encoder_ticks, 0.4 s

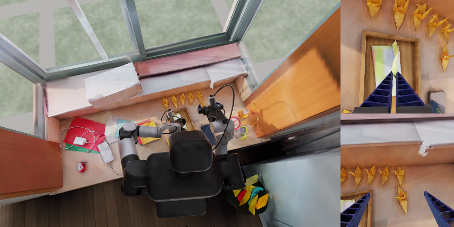R joints -10 -8 -8 -137 -14 86 -93, 437 -235 195, 80 9 -60, 12 -99 1, 103. L joints -63 28 -77 -112 22 85 -31, 364 -35 79, 56 -15 -81, 26 -90 34, 8. Camera 0 49 1330, 32 -2 -95, -8 -100 -1
1938,1961,1960,484,1887,3029,991,103,1327,2366,1174,770,2302,3013,1694,8

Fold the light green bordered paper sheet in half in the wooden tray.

1938,1961,1960,484,1887,3029,991,103,1404,2400,1150,771,2229,2963,1703,27
